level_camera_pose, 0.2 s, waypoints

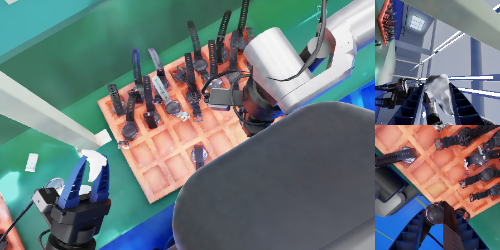R 149 733 182, -2 100 0, 16 0 99, 45. L -170 577 61, 29 -31 90, -48 -87 -14, 44. Camera 897, 0 97 22, 100 0 0
R537683296498600500516500599045 L458644265529469590452413486044

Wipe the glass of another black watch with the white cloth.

R518680289475597495508507599000 L458644265529469591452413486000
